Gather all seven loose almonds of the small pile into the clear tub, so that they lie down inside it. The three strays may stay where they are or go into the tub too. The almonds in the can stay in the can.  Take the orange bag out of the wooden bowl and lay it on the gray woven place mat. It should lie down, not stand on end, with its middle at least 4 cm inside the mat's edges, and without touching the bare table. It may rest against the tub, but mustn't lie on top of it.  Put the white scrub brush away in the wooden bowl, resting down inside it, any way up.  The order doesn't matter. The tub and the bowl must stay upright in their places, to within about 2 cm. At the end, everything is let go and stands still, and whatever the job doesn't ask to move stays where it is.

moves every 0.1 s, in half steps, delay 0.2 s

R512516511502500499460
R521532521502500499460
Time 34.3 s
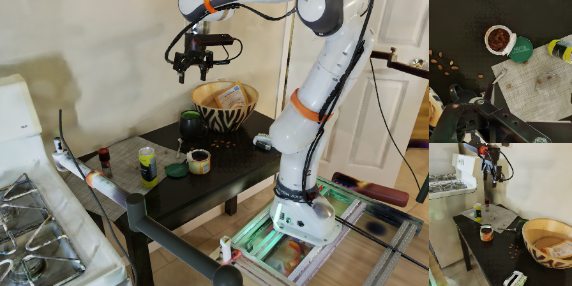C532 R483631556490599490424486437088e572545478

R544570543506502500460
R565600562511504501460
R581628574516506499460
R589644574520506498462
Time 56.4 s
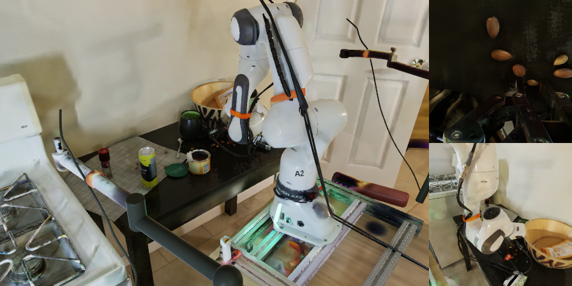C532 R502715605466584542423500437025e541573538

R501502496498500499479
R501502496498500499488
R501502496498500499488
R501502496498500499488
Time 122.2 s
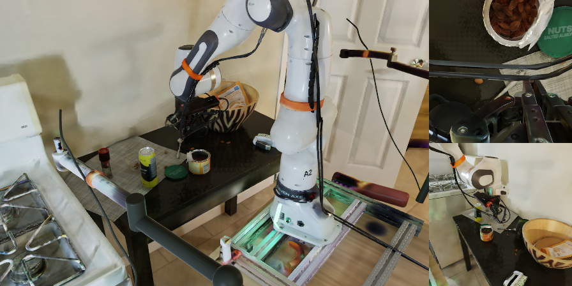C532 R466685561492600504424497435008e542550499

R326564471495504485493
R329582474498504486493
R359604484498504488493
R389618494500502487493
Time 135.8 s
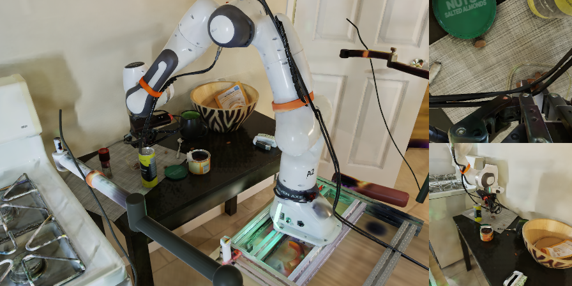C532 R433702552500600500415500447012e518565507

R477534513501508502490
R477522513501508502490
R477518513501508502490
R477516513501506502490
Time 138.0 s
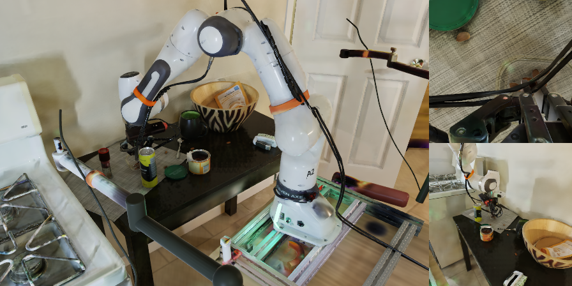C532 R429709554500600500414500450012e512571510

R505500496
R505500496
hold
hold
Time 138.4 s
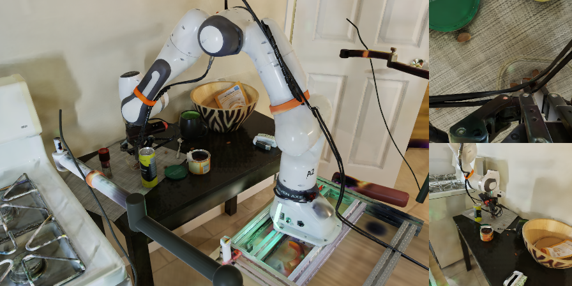C532 R430709554500600500414500450012e512571510

hold
hold
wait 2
R498500501500500500514
R498500501500500500513
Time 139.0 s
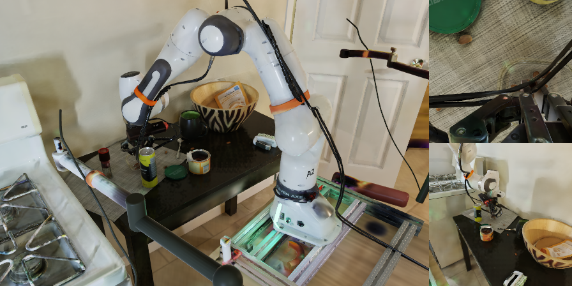C532 R430709553500600500414500450012e513571510

R498500501500500500513
hold
hold
hold
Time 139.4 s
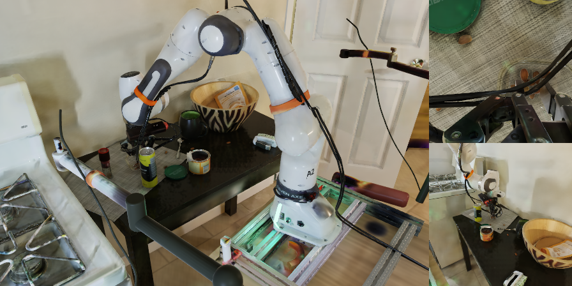C532 R430709553500600500414500450026e513571510

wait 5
R498484501
R498468501
R531448512
R565434520
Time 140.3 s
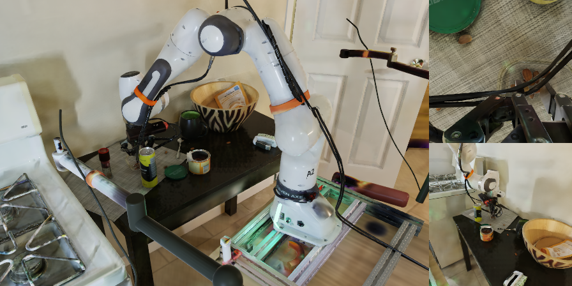C532 R430708554500600500414500450026e514569510

R622442537506516498500
R666454551511530497500
R691472558520548498500
R698486555528562502500
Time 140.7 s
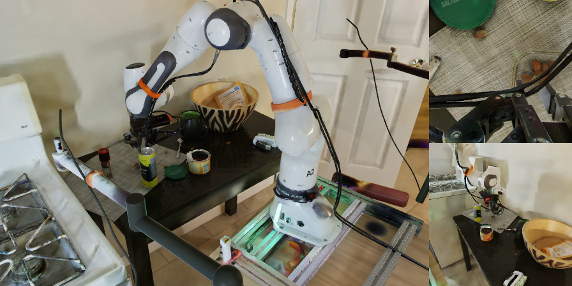C532 R439700559499600502411500455026e520564508

R696496554534572502500
R690502549537576504500
R680504548535576504500
R674508552533574505500
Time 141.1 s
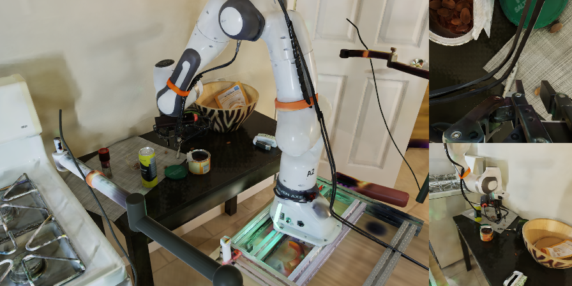C532 R467699571502598518401505488026e529557505

R666512559529560506500
R662516566523548506500
R654524575514530504500
R647532585507516502500
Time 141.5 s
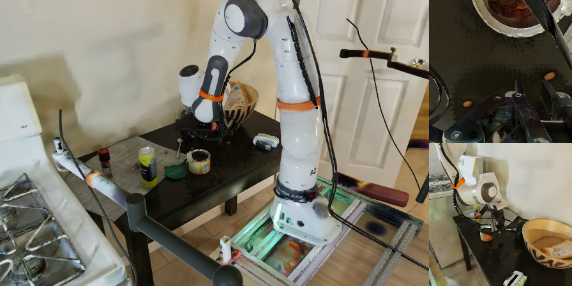C532 R493701581509595531402502522026e534554504

R618542588504506501500
R595548588
R559552570503496495500
R527554557503494495500
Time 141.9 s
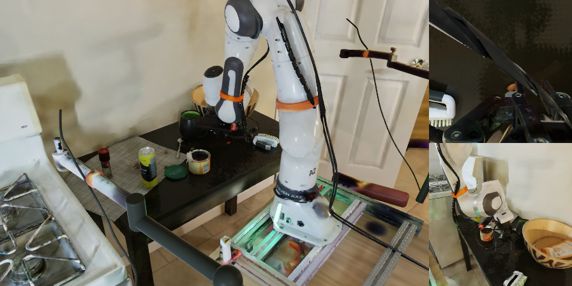C532 R513705592509594532405499531026e534556509

R504548541501494496500
R495546531501494496500
R495538526
R499532525
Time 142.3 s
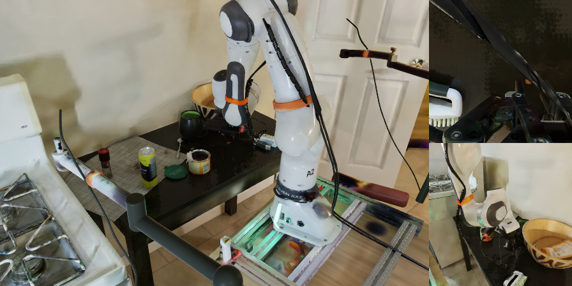C532 R517710597510594533405500530026e531560515

R501526523
R502524522
R502518520
R501514518
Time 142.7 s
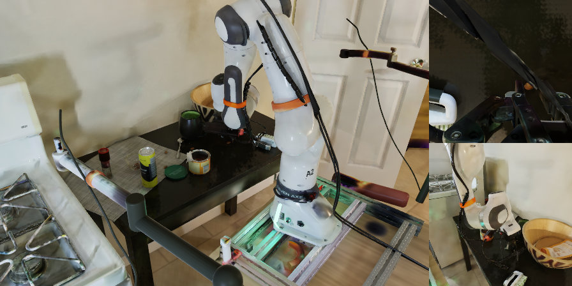C532 R517713599511594533405500530026e528563517

R499512517
R498510515
R500510513
R500510513
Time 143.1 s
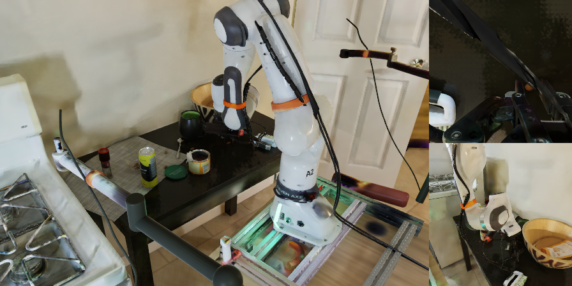C532 R517714599511594533405500530026e528564518

R500508508
R499504504
hold
hold
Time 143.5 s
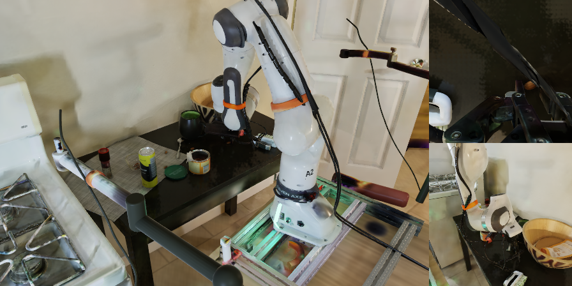C532 R517715601511594533404501529026e527565520

hold
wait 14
R501498498500500500475
R501498498500500500475
R501498498500500500478
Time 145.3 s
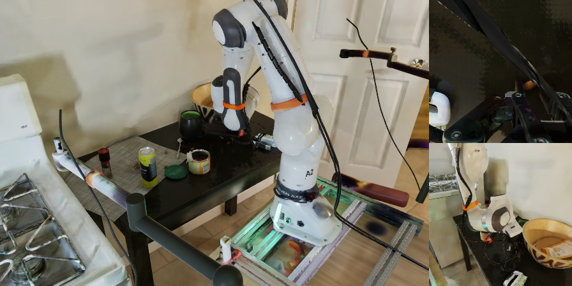C532 R517715601511594534404501528022e527565520

R501498498500500500486
R503500497500500500486
R503500497500500500486
hold
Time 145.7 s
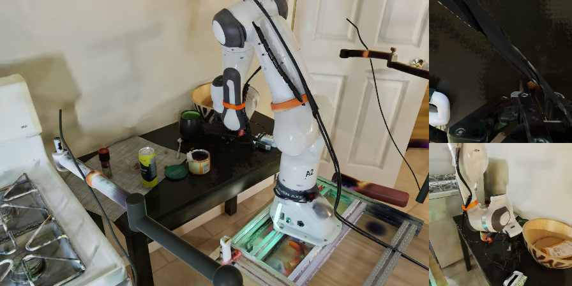C532 R517715601510594533404501528015e527565520

hold
hold
hold
R497480497
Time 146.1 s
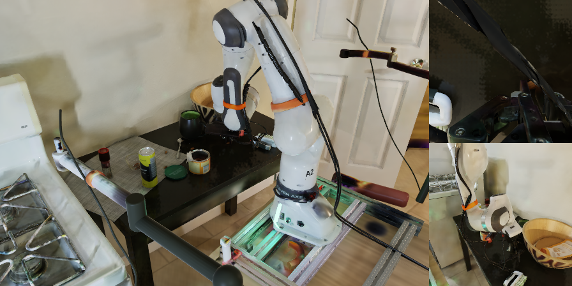C532 R517715601511594534404501528015e527564518

R495462491
R470436461
R446416431
R409412404494498500490
R379414388489496499490
R360428390482492501490
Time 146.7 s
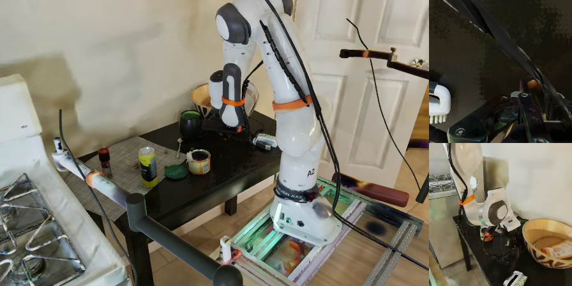C532 R510706595509593534404500527015e531559512

R355438399478490502490
R350450409473486502490
R345460423471480500490
R337472436471478500490
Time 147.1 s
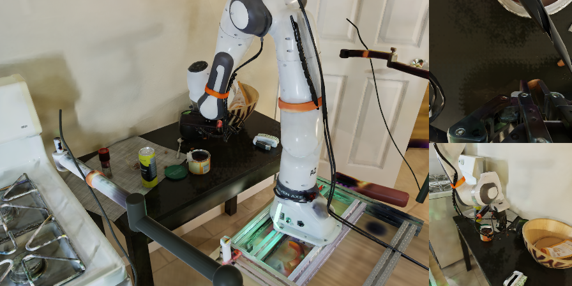C532 R488697577505597525402499522015e537552502

R333482444468478499490
R328496449470478498490
R324512455472480498490
R320536458478484496490
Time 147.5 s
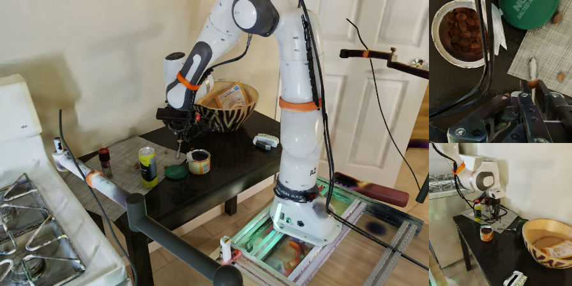C532 R464690564500599511401498510014e534553500

R316554459482490497490
R340578469488494495490
R363596476492498494490
R408600492496502493490
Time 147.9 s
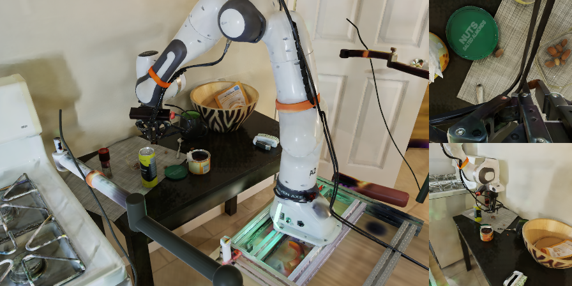C532 R439692555497600502400497502014e523559501

R442594503496504493490
R467574508496506495490
R476556511498506499490
R478534511
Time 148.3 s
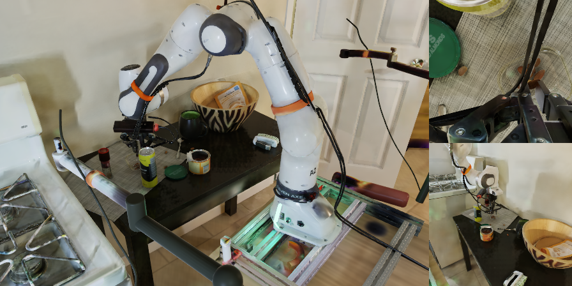C532 R431705553500600500400500500014e513568503

R480522510
R480516508
R481516508
R483516507
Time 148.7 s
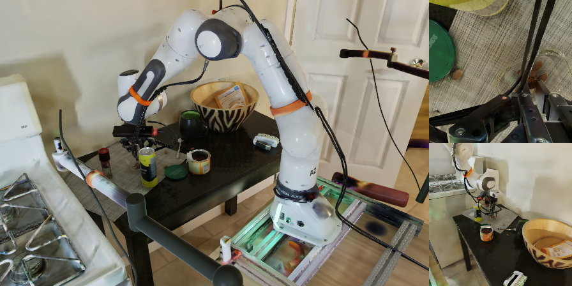C532 R430707553500600500400500501014e510570504

R483516507
R485516507
R489514505
R493508504
